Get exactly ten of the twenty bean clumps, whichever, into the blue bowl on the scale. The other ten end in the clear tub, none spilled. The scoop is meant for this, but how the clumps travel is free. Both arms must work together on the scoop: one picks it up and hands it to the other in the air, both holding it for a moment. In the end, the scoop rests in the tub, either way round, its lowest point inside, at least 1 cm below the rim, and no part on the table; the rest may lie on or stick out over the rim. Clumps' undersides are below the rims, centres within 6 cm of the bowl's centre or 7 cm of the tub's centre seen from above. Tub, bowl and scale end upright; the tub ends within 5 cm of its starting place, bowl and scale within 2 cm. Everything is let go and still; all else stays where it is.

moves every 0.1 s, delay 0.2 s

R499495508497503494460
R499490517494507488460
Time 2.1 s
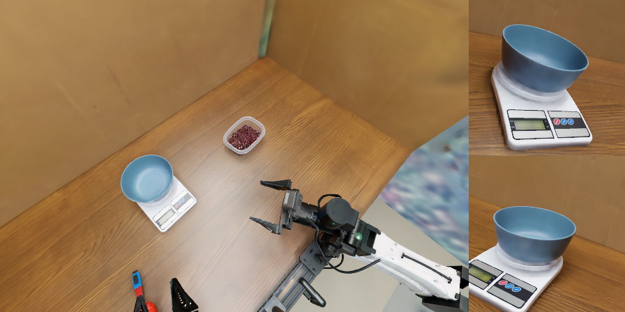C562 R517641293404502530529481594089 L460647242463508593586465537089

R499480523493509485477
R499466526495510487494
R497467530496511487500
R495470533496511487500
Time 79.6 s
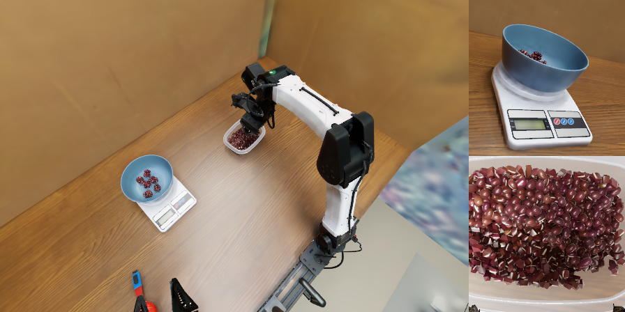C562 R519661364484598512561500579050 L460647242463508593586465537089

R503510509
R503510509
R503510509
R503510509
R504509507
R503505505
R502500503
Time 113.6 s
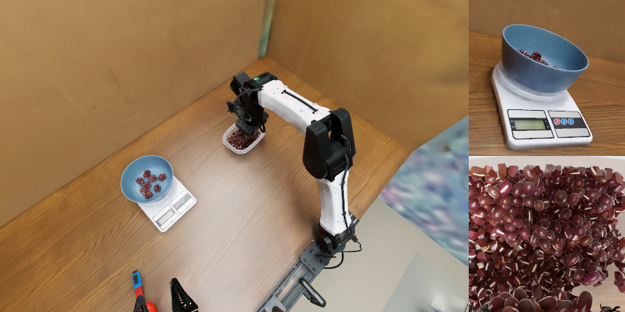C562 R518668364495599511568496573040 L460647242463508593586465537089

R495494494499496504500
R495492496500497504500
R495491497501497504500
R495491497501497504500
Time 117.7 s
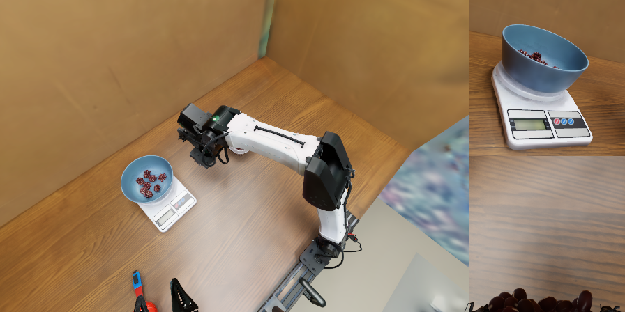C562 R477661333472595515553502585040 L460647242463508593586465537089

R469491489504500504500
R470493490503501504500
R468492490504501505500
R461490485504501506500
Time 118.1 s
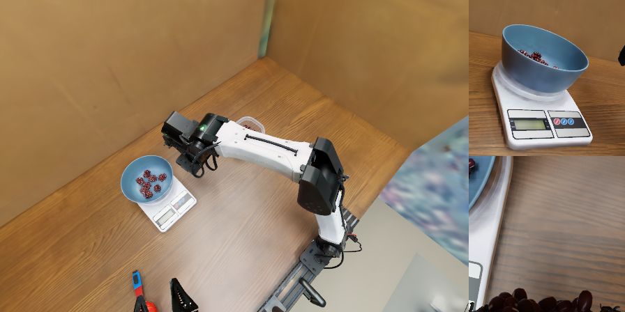C562 R467658327468593517550502586040 L460647242463508593586465537089

R470491489503501505500
R469491489503501505500
R467491490504501505500
R461490485505500506500
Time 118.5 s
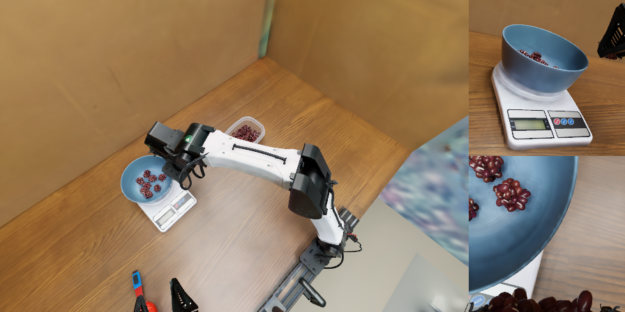C562 R457657321464591518548502588040 L460647242463508593586465537089

R471493487503500504500
R473503490502501502500
R471512494502502501500
R474515495
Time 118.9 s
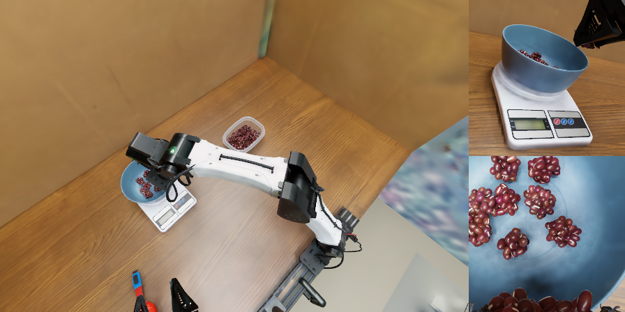C562 R448656315459589520545501589040 L460647242463508593586465537089

R481525497500501498500
R487525503500501498500
R490523508500502498500
R491515508
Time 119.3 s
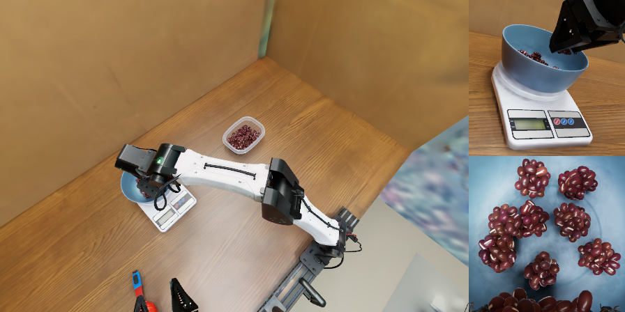C562 R441663313461590519545500589040 L460647242463508593586465537089

R490511509
R489507509501502503500
R490508509501502502500
R493508508
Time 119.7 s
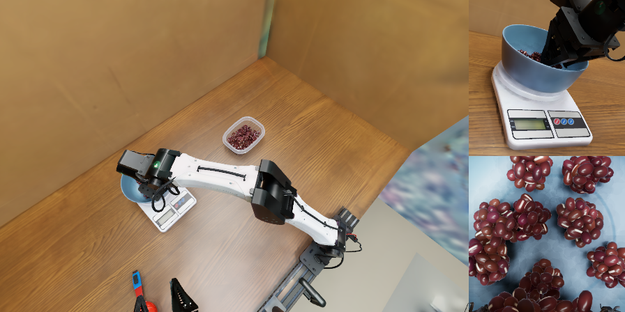C562 R440670313463591519545500589040 L460647242463508593586465537089

R493507509
R491504509501502502500
R491505509501502502500
R491507510501502502500
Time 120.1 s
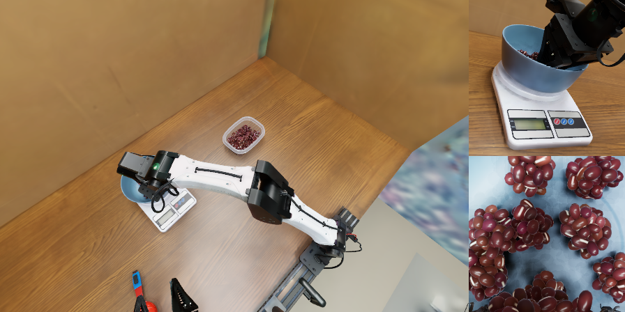C562 R439673313464591518545500589040 L460647242463508593586465537089

R492508510
R494507509
R495506508
R496505508
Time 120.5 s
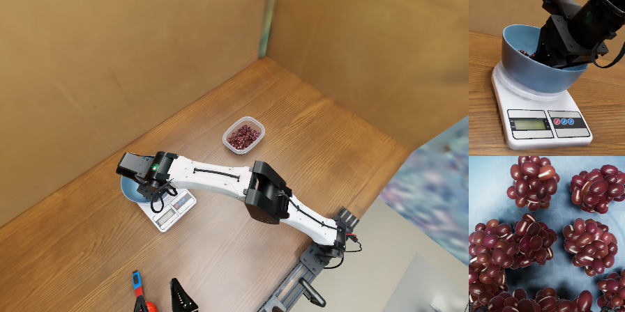C562 R437674314462591519545500589040 L460647242463508593586465537089

R497505508
R497504507
R498504507
R497504507
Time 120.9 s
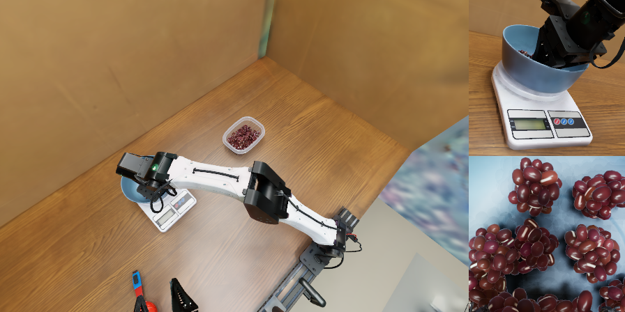C562 R436675314462591519545500589040 L460647242463508593586465537089

R498504508
R498504508
R498504507
R497504507
R498504507
R498504507
R498504507
R498504508
R498504508
R498504507
R498504507
R498504507
R498504507
R498504508
R498504508
R498504506
R498503505
R498503505
R498503505
R498504505500501500514
R498504506500501500511
R498504505500501500505
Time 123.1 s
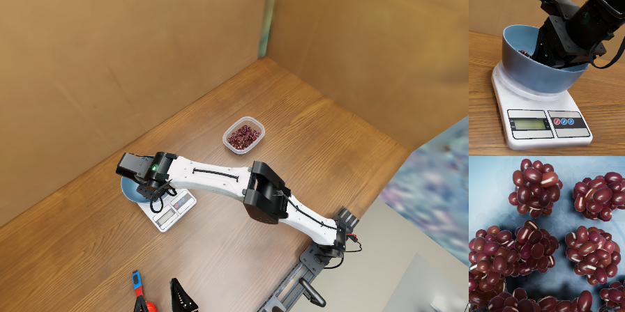C562 R436675314462591519545500589043 L460647242463508593586465537089

R498504505
R498504505
R498504505
R504487502501501501500
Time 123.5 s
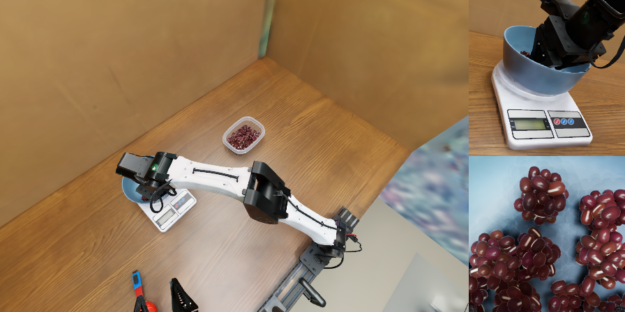C562 R436675314462591519545500589051 L460647242463508593586465537089

R510470500
R511453500503501505500
R510436502505502510500
R506424504507502514500
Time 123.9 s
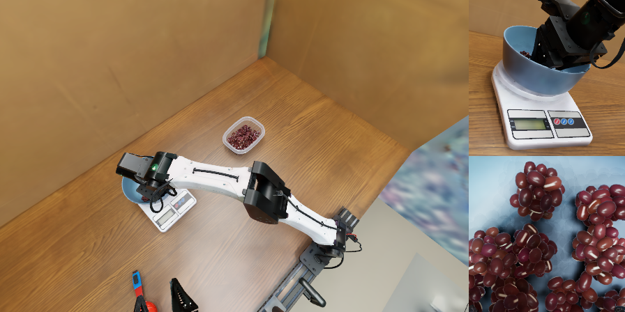C562 R438674314464591519545500589051 L460647242463508593586465537089

R504421504507502515500
R504444503505501511500
R504468502504501506500
R505486501502501502500
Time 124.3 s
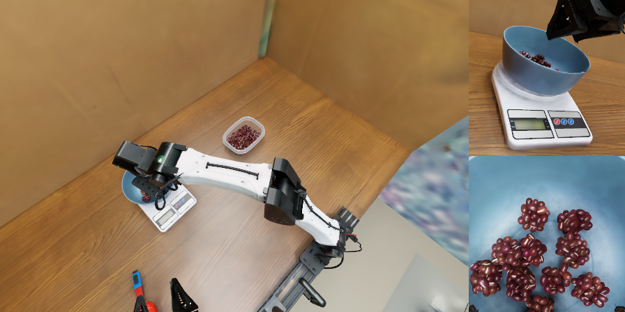C562 R438653314452584524546501589051 L460647242463508593586465537089

R505491501
R504489501
R503488501
R503489501
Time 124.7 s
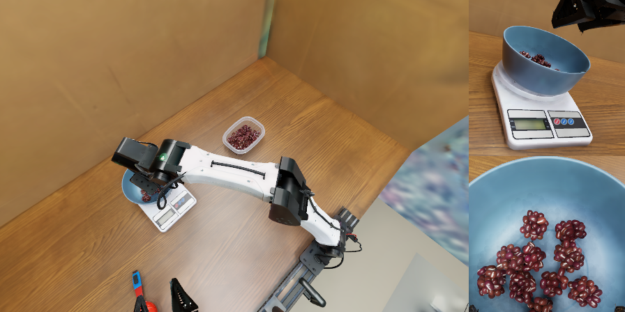C562 R439652315452584525546500589051 L460647242463508593586465537089

R503488501
R503489501
R503488501
R503488501
R503488501
R503488501
R503488501
R503489501
R503489500
R503490500
R502494499
R502496499
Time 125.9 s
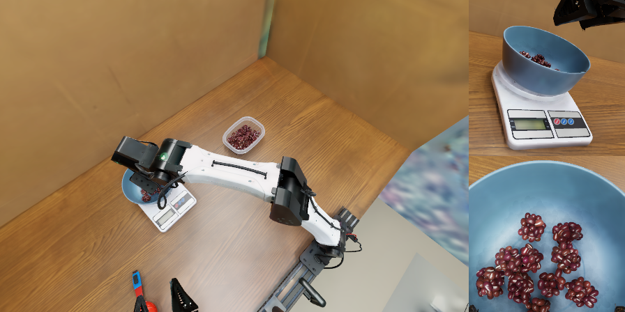C562 R439651315451583526546500589051 L460647242463508593586465537089

R502496499
R502497499
R502496499
R502496499
R502496499
R502496499
R502496499 L499501500499499499500
R502497499 L497505498495498497500
R501498499 L493510496489496493500
L489512494484493490500
L485510491480490489500
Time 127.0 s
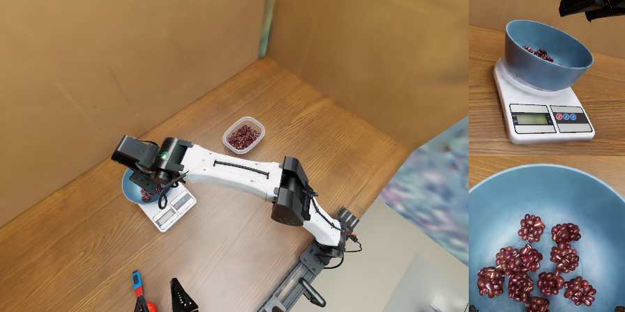C562 R439649315450583526547500589051 L460650242463516592584463540089

L482512487476488488500
L480514483473487487500
L480514480470487487500
L481514478469488487500
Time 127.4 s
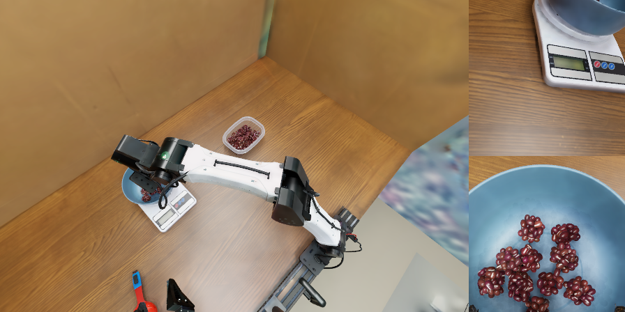C562 R439649315450583526547500588051 L456658238461549578572464559089

L482511476469489488500
L483509476469491488500
L484506477471493490500
L486503479474494491500
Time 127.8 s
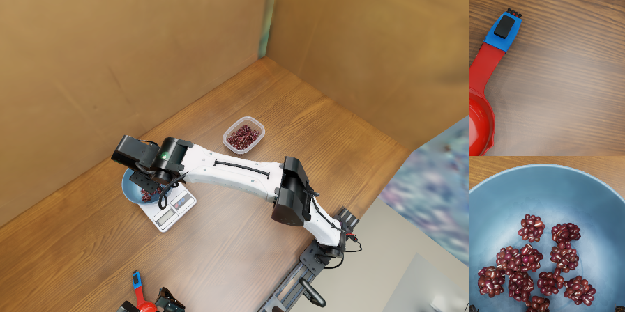C562 R439649315450583526546500589051 L453665231466579551560476577089

L488501482477496493500
L488498486483497496500
L490497491489498499500
L492496494494499501500
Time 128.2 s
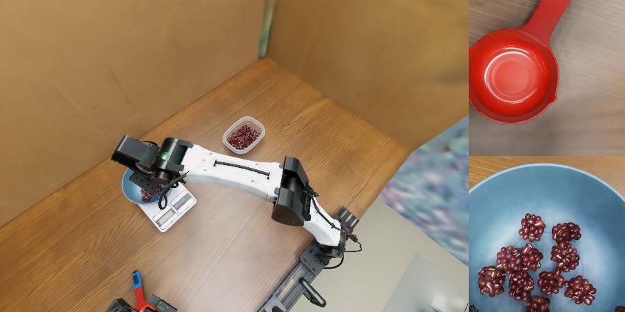C562 R439650315451583526546500589051 L451668225477595521553494585089

L494495497497500501500
L495495498
L496496499
L496496499
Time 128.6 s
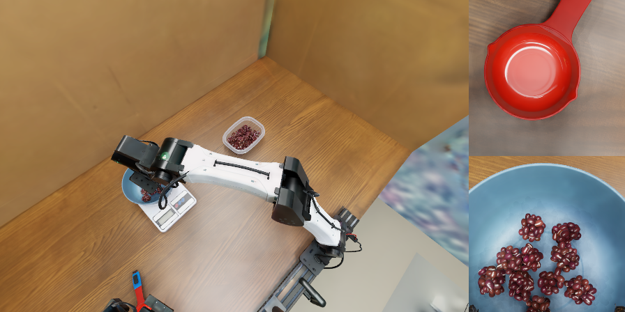C562 R439650315451583526547500589051 L449668223478596515552499586089

L496496499
L497496499
L497496499
L496496499
L496496500
L497496500
L497496500
L497496499
L497496499
L497496500
L497496500
L497496499
L497496499
L497496500
L497496500
L497496500
L497496499
L497496499
L497497500
L497497500
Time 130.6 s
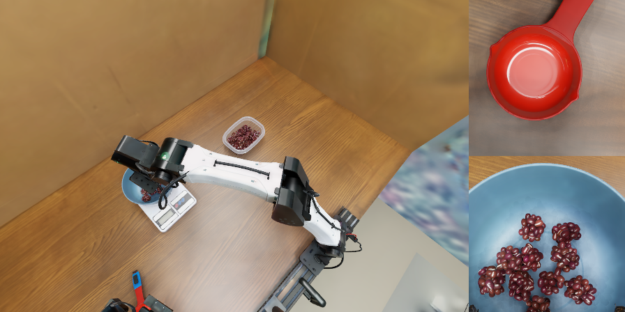C562 R439650315451583526547500589051 L449668223478596515552499585089

L497498500
L498498499
L498498499
L491511501
L484523503499502501500
L484530502
L493534497496503498500
L495531498498503498500
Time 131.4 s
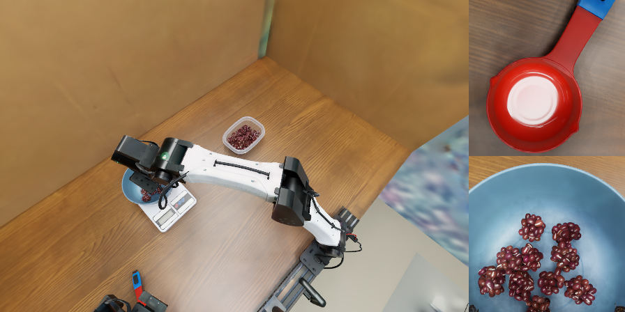C562 R439650315451583526547500589051 L444671225475595516552499586089

L499523497498502498500
L501521496498502497500
L501519498
L501520498
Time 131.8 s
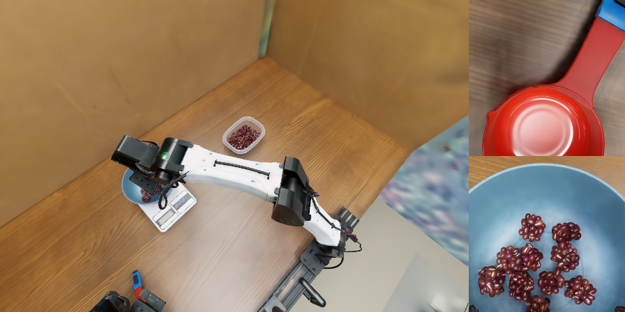C562 R439650315451583526547500589051 L441678226475596515553500585089

L504516497498501497500
L504514497
L503514497
L503515497
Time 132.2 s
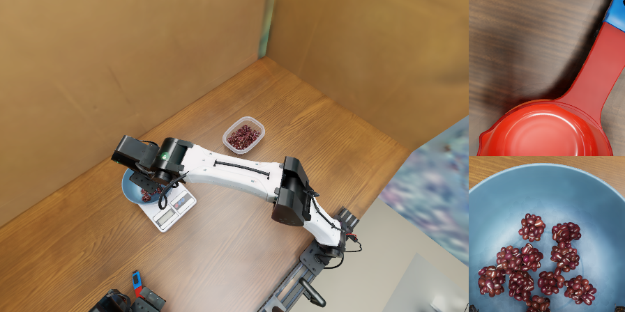C562 R439650315451583526547500589051 L440682226476596515553501585089

L503516496
L503515497
L504513496
L505510496
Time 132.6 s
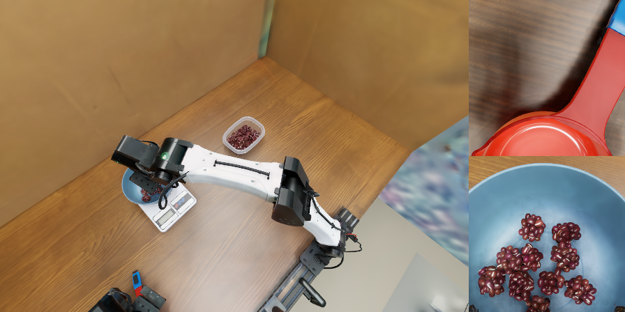C562 R439650315451583526547500589051 L439685227475596515554501584089

L504508496
L504507496
L504507496
L504506497
L504506497
L504506497
L504506497
L504507497
L504506497
L503504498
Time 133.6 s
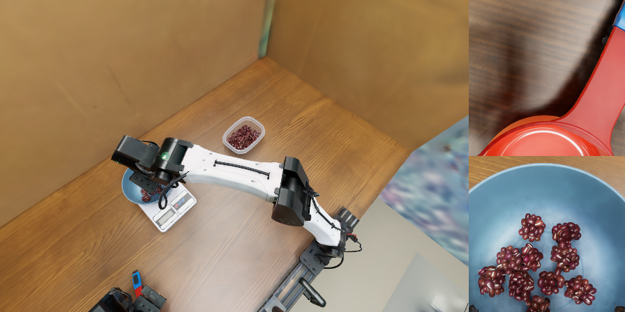C562 R439650315451583526547500589051 L440686227476596514554501584089

L502502499
L502502499
L502502499
L502502499
L502502499
L502502499
L502502499
L501501500
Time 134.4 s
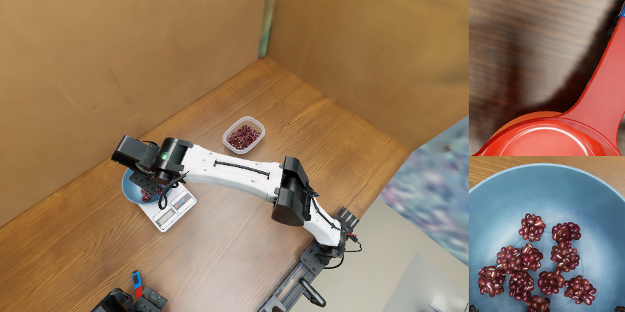C562 R439650315451583526547500589051 L440687226477596514554501584089

hold
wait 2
L500500500501500500495
L500500500501500500495
L500500500500500500490
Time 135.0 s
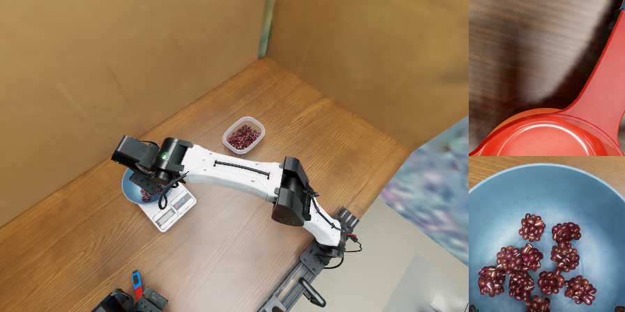C562 R439650315451583526547500589051 L440688226477596514554501584088

L500499500500500501490
L500499500500500501490
L500499500500500501490
L500499500500500501490
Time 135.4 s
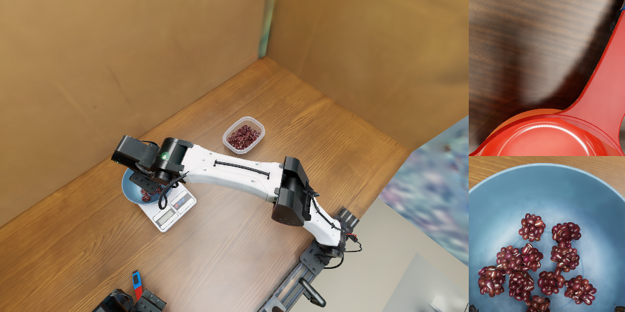C562 R439650315451583526547500589051 L440688226478596514554500584075

L499499501500500501490
L499498501500500501490
L499498501500500500490
L499498501500500500495
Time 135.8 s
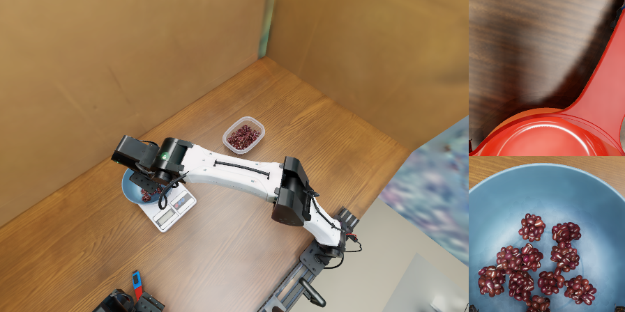C562 R439650315451583526547500589051 L441688226478596514554500584063

L500498501500500501495
R510500498496506498500 L503485505502503501495
R520501496492512496500 L507472510503505501505
R527500495489518495500 L510460517506507502500
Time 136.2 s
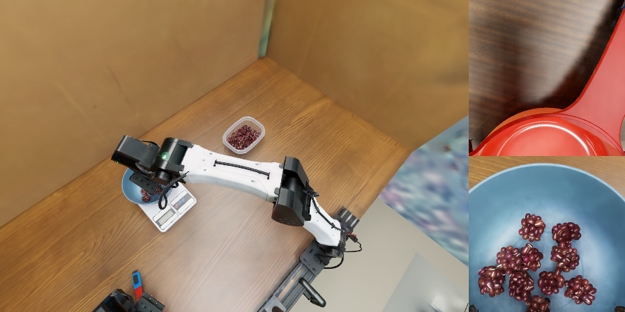C562 R440650315452584526547500588051 L441688225478597514554500584063

R529494495488520496500 L507453528509509504500
R528489495488522498500 L511456532510510504500
R527488495488522498500 L516461533509510503500
R528490495487523498500 L521468534509510503500
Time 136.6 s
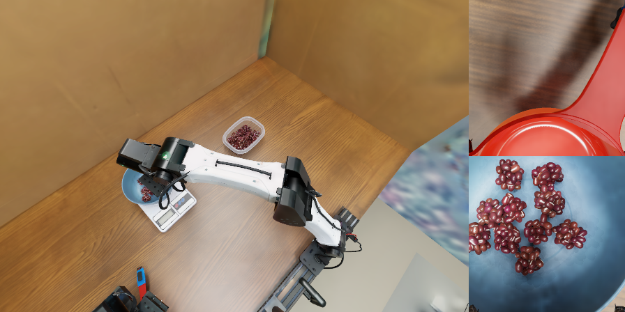C562 R450653312465591522562505578051 L446677230479596519562498578063

R527491495487523498500 L523472536510510503500
R527491495486523499500 L525478536510509502500
R528491495486523499500 L526482537510509501500
R529493494485523498500 L525484539511508501500
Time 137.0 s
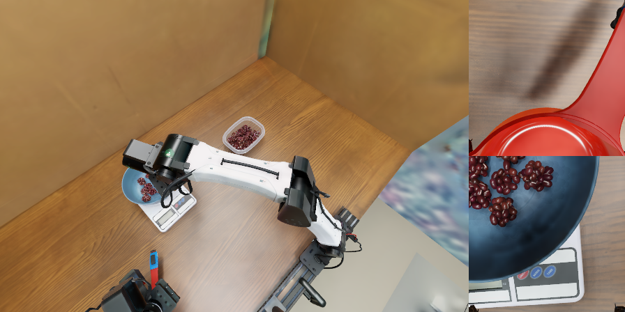C562 R460652309476595518578508562051 L455672239482594528573494568063

R529494496485524497500 L525485540511508501500
R529496497484524497500 L526487539510508501500
R529496496484524497500 L527489538508508501500
R530496495484524496500 L527489538508507501500
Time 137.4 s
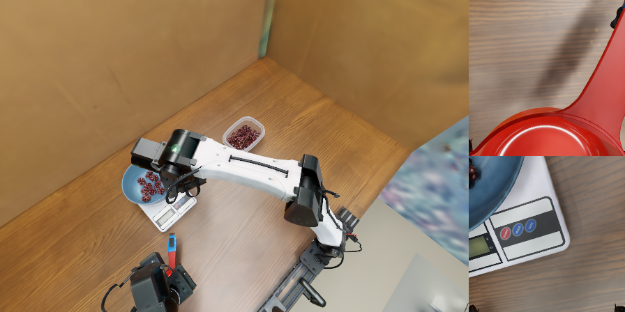C562 R468652306484598511589509545051 L463670248484591538580489559063

R530495494485524496500 L526488539508507501500
R529495494485524497500 L525488538508507501500
R529496493485524497500 L525488538508507502500
R528496494485522497500 L524488536508507502500
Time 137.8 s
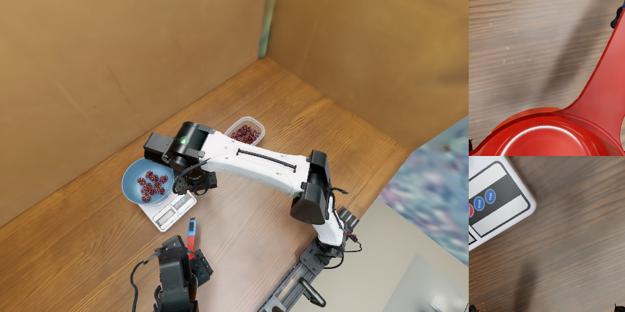C562 R478652304492600500597508522051 L474670259490588546587485547063

R524496494486520497500 L520488532507506502500
R519496495488517497500 L516489528506504501500
R512496496491512499500 L509489520505502501500
R510496496493510500500 L508489518505501501500
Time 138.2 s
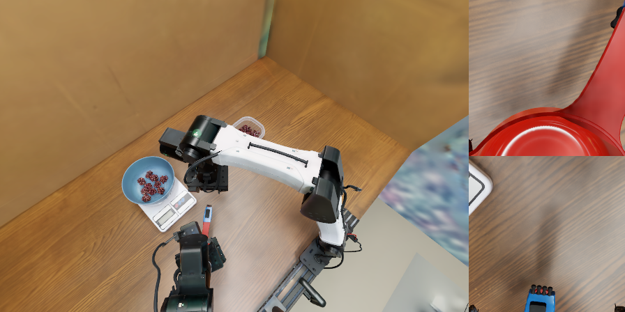C562 R486652303496599489600504501051 L482670268495585552591483537063

R511496497493509500500 L508488518505501501500
R511495498493509500500 L509489519505502501500
R510496499494508499500 L508489518504502501500
R509496498494507499500 L507489517504501501500
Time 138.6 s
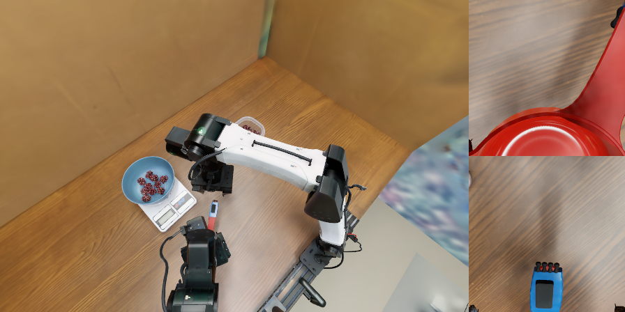C562 R490652301497599484600502492051 L486669272496584554593482533063

R509497498495507499500 L507489517504501501500
R509496499495507500500 L506489516505501501500
R509496499495507500500 L506489516505501501500
R506495500496505500500 L504489513504501501500
